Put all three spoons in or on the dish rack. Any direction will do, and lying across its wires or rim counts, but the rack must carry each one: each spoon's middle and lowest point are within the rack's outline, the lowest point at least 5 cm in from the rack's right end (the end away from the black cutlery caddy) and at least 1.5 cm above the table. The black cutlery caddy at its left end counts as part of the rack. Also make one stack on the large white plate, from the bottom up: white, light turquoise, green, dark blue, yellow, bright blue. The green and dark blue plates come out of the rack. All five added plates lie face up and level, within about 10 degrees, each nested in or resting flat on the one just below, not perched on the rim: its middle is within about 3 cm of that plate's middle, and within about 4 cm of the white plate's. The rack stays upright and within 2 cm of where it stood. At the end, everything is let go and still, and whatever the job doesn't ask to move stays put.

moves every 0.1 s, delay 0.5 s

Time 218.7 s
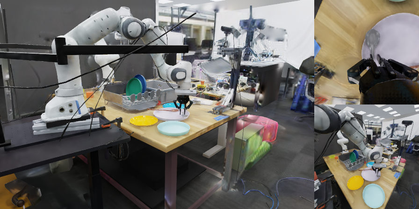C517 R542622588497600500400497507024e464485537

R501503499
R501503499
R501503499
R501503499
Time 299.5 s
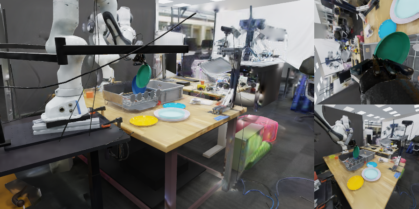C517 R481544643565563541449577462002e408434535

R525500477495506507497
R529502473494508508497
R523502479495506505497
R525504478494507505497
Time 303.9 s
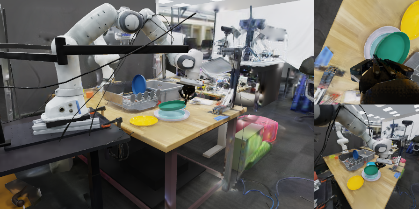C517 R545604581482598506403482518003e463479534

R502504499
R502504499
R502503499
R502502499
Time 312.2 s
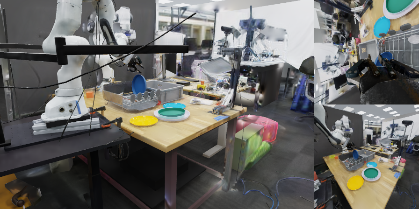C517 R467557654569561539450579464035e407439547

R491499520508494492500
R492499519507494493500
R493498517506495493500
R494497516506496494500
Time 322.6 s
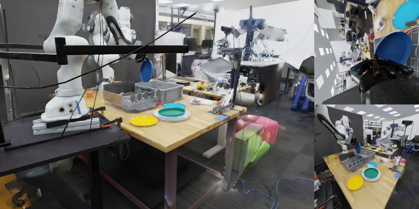C517 R484536666575548546456588480002e410440547

R525495469500512511498
R526497468500513511498
R526499465500514511498
R523499468499513509498
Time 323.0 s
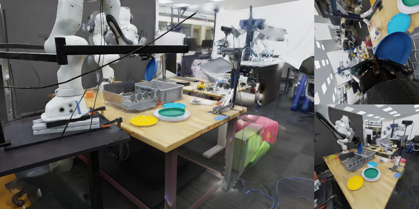C517 R495534657576557533444582486002e412439544

R524501466500513510498
R523504465501514511498
R521505467501512510498
R521508466502512511498
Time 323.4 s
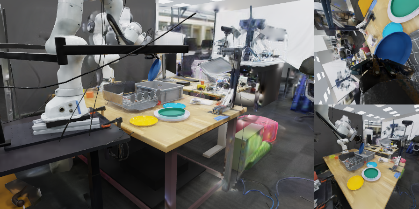C517 R503534649573565522435575494002e414438542

R521512465503513512498
R519513467503512511498
R518517466503512512498
R516520465504512512498
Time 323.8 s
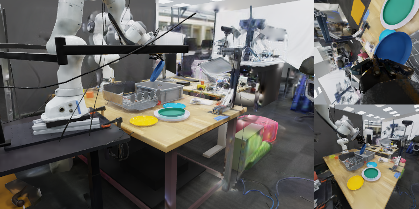C517 R512537638567574511426567506002e416438540

R514520468504511512498
R513523467504511512498
R511525467505511512498
R510526468505511512498
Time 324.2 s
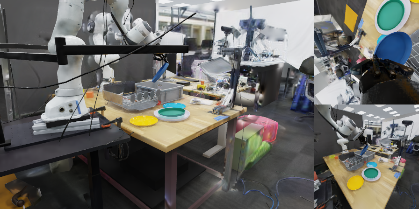C517 R518540629560580506420558516002e418439539

R508528467505511512498
R506530468505511512498
R505531468505511512498
R502522478504507509498
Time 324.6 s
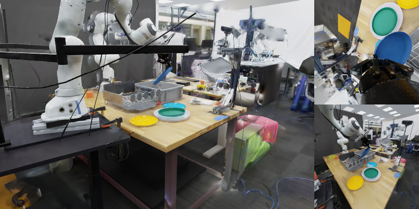C517 R524548617548588501416546531002e423440538

R502522477504507509498
R503524476505509509498
R504528472505510510498
R503522477504508508498
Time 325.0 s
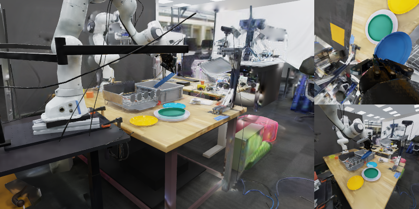C517 R528557606537593499416534543002e427442537

R504523476504508508498
R504524475505509509498
R506527472505510511498
R506521478504508508498
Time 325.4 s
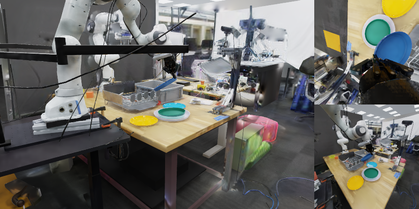C517 R530565598527596499418524552002e432444536

R507522477504508509498
R507524477504509510498
R507528474504510511498
R507521480503508509498
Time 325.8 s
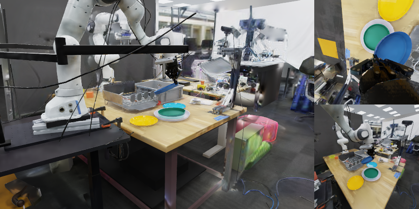C517 R531572591520598500421516559002e436446535

R508523479503508509498
R508525478504509510498
R509526476504510510498
R508522479504508508498
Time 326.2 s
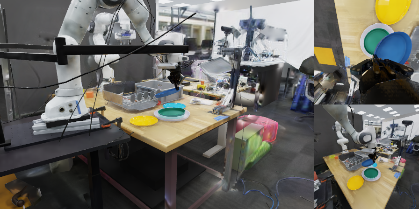C517 R532580582510599502426506567002e441449532

R507522485503506507498
R505520491503505505498
R504518495502504505498
R503516497502503504498
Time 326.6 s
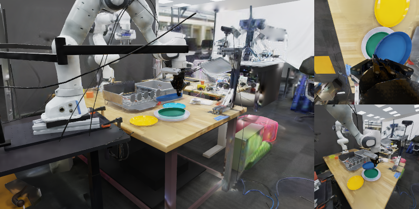C517 R534588574501600505432497574002e447454530

R503513497502502503498
R503510497501502503498
R503508497501502502498
R502507497501502502498
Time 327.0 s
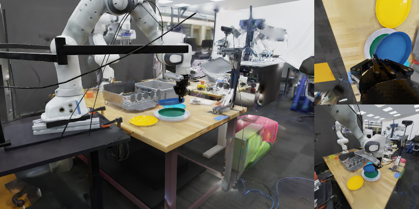C517 R536596568495600507439491578002e453459527

R502507497501502502498
R502507497501502502498
R502504498
R501502498
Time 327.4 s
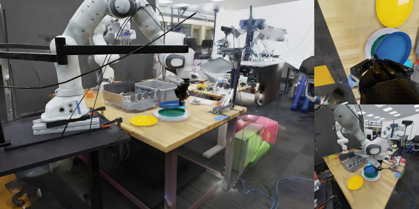C517 R537600567493599508440489580002e455462527

R501499499
R501498500
R500498500
R500498500
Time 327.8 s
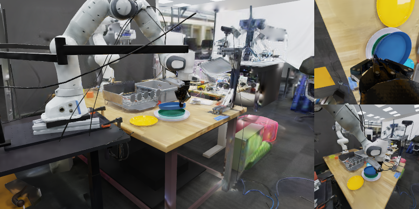C517 R537602566492599509442488580002e456464527

hold
hold
hold
hold
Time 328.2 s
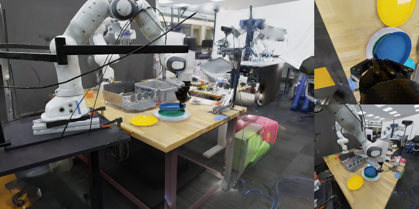C517 R537603566491599509442488581002e457464527

hold
hold
R499507498500499499498
R499515498501499499498
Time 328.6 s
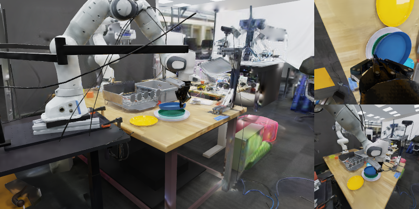C517 R537602566491599510442487581002e457464527

R499514498
R500516499
R502516501
R502514505501501497498
R501512507501501497498
R501511508502501498498
R502511508504500499498
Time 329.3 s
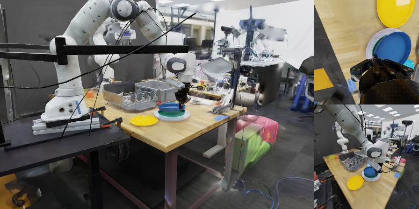C517 R536605565489599510442486580002e458466527

R503508507504500499498
R504508505504500499498
R504509504504501500498
R504509503504501500498
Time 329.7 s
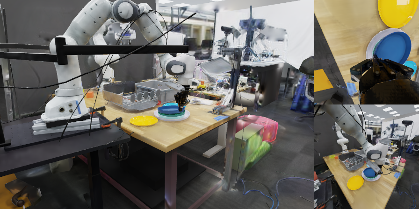C517 R535609565489599510442485580002e459467527

R505510503504501501498
R504508503503500500498
R503507503
R502505502
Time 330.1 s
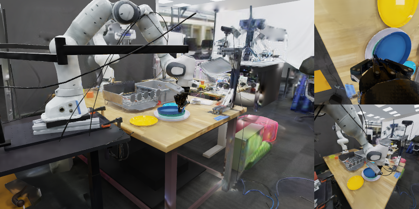C517 R535611566488598513442482580002e460469526

R501503503
R501502502
R501502502
R501502502501500500514
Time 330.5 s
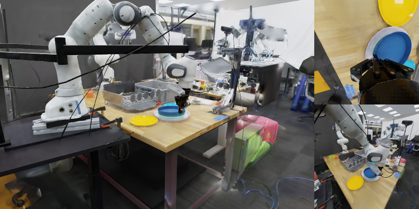C517 R536612566487598515443480579002e461470525

R501501501500500499514
R501500501500500499513
hold
hold
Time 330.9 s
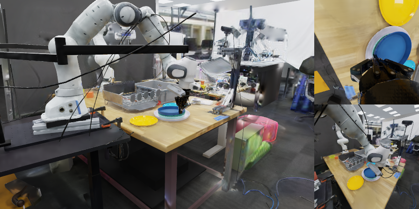C517 R536613567487598516443479579002e462471525

hold
hold
hold
hold
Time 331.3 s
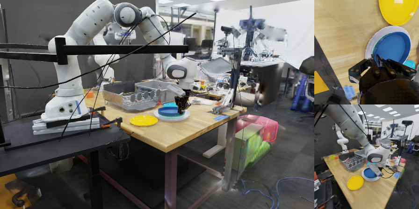C517 R536613567486598517443479579016e462471524

R499501499
R498501499
R498501499
R498501499
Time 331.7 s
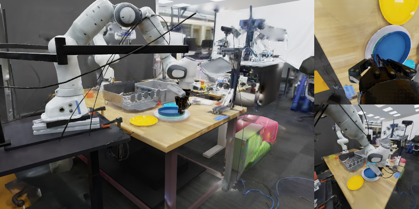C517 R536613567487598517442479579016e462471524

R498500499
R499500499
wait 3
R501487498
R502475496
R495461489501499502500
R487450482503498504500
R471460474506497507500
R460473470509496510500
R453487471511496511500
R450496473512495511507
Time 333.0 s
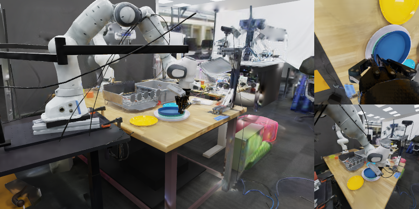C517 R537611567488598517442479579016e461470524

R450498475513495511506
R453497478513495510500
R454495478513495510500
R456494479513496510500
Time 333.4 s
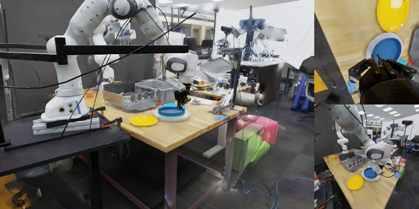C517 R531602559482596521441472576016e458463517

R458493481512496509500
R469491488510497507500
R474490491509498506505
R477489494509498505505
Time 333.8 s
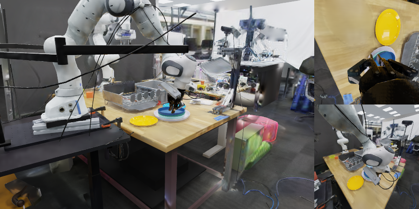C517 R520605550473592528441461570023e457461510

R479489495508498505500
R482489496508499505500
R485489497507499504500
R488489499506499503500
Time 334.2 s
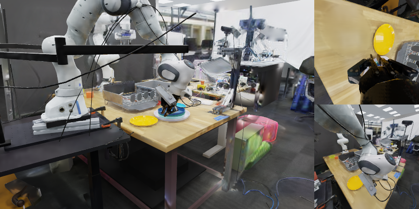C517 R508607542464586535442449563024e456460503

R489489500506500503500
R489489500506500503500
R490489500506500503500
R491489500506500503500
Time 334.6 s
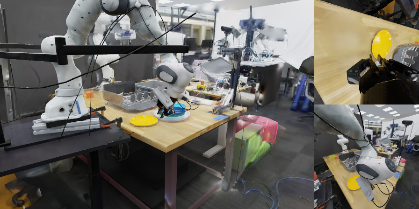C517 R503608539460583538442444560028e456460500

R494489501505500503500
R496489503505501502500
R498489504504501502500
R499490505504501501500
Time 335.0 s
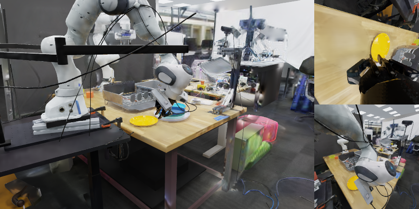C517 R500608538458582539442442558028e455460498

R499490505504501501500
R499490505504501501500
R499490503503501501500
R500492502
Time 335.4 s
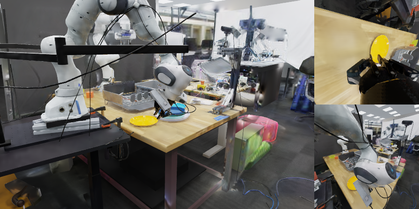C517 R499608537456581540443441557028e455460498

R500495501
R500497500
hold
hold
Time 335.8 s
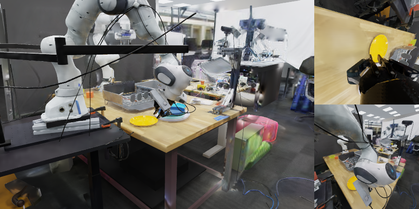C517 R499606538456579543444439556028e455460497

hold
hold
hold
hold
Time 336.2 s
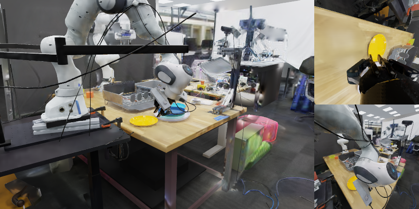C517 R499605538456579543444438555028e455460497

hold
R498516502
R496529504
R495540505
R498537504
R497536508499500499493
R497532509499499499493
R499526509499499499495
R500523509
R501521508
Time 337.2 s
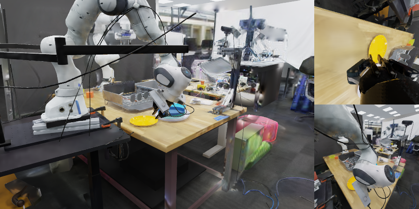C517 R496610538455578544445437555028e456462497

R502518506
R502517505
R502516505
R502515506499500498491
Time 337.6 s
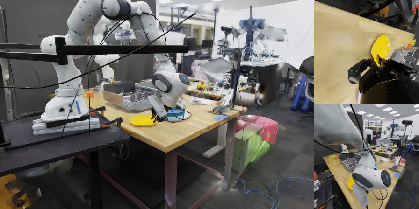C517 R493616540454578544445437554021e459465497

R501515506499500498491
R501514507499500498493
R500514507
R500514507
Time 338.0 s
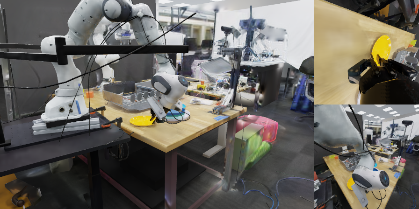C517 R493618541454578544445437554021e460467497

R500514507
R500514506
R500515506
R500515505
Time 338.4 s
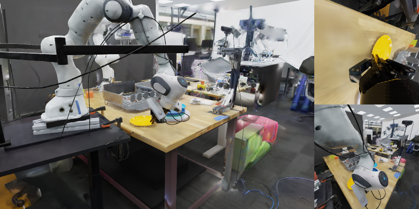C517 R492619542455578543444437554012e460467497

R500514505
R501514505
R501513505
R501512504
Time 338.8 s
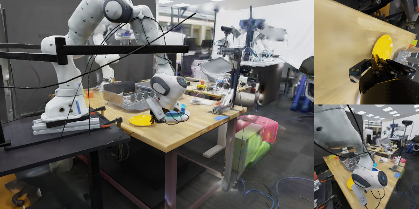C517 R492619543455578544444437554012e460467497

R501509503
R502504500
R502504500
R502504500500500500488
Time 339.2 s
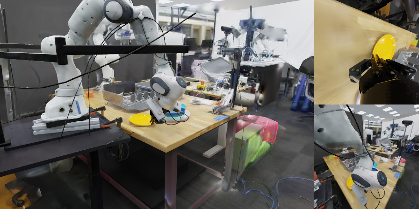C517 R491621544456578543444438555012e461468498

R502504500500500500488
R502504500500500500491
R503503499
R503503499
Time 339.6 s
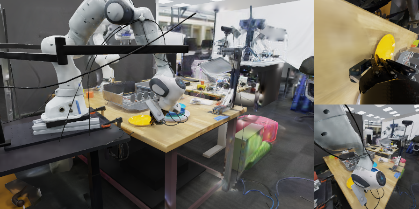C517 R491622544456579543444438555011e461469498

R503503499
R503503499
R503503499
R503503499
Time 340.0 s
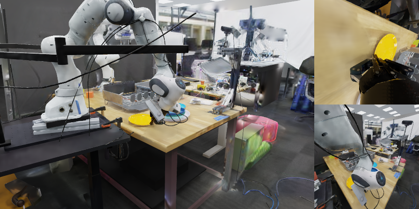C517 R491622544456578543444438555004e461469498

R503503499
R503503499
R503503499
R503503499
R503503499
R503484499501500502496
R503466499503500503496
R502447499505500505496
R501430498506500506496
R501439497505500505496
R499454495503500503496
R495470495502500503496
R492481496501500503496
R491485497501500503496
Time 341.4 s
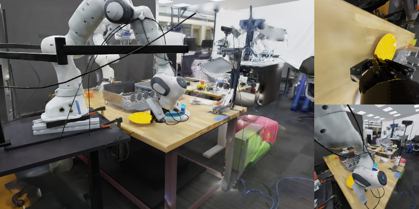C517 R492616546453576546446435553004e460466498

R492485497501500503496
R494485496
R497488496
R498492497
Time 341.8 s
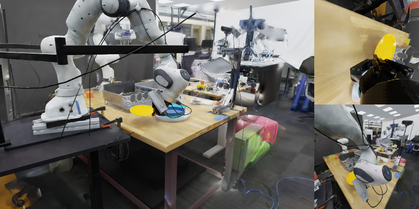C517 R494608545453575547446433552004e456462498

R499496499
hold
R499502501
R500503500
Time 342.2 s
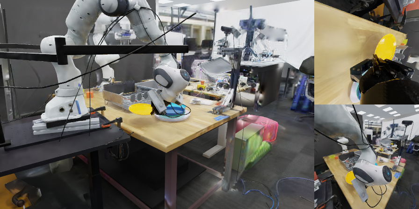C517 R492605545451573548448431550004e456461497

R501503500
R502503500
R502503500
R502503500
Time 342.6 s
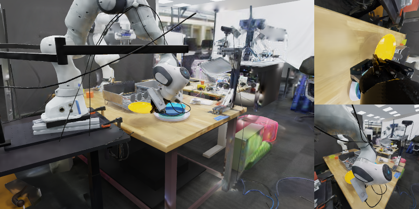C517 R491604544451573548448431550004e454459497

R502503500
R502503500
R502503500
R502503500
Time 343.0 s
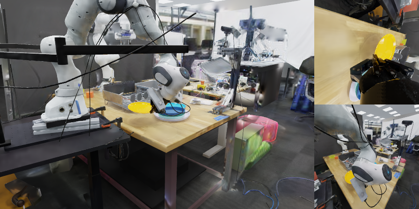C517 R491604544451573548448431551004e454459497

R502503500
R502503500
R502502499
R502502499
R501502499
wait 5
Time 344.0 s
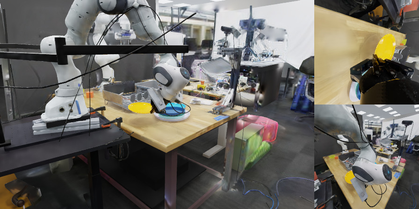C517 R491604545451573548448431551003e455460497

R508498503499503499496
R517496507498505499496
R528492514497507499496
R537490520497510499496
R536490521498510499496
R538492523498510499496
R540494524499510499496
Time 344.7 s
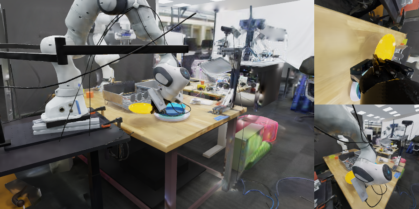C517 R493604545452573547448432552003e455460497

R537496522500509499496
R539498523501508499496
R542499523501508500496
R539500521501508500496
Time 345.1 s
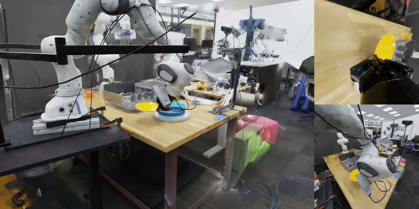C517 R502602549456577547451436559003e456460500

R540500523501507500496
R541500524501507501496
R537500522501506501496
R534505520502505501496
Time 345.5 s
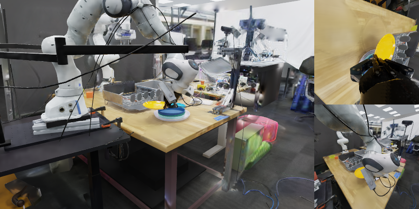C517 R514600555461579547454439565003e458463503

R528509516502505502496
R522510512502504502496
R514512508502503503496
R507513504502502503496
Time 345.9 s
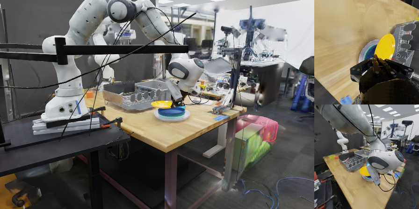C517 R526601561466581547457442569003e461468506

R503509502502501503496
R501508501502500502496
R501507501502500502496
R500506501
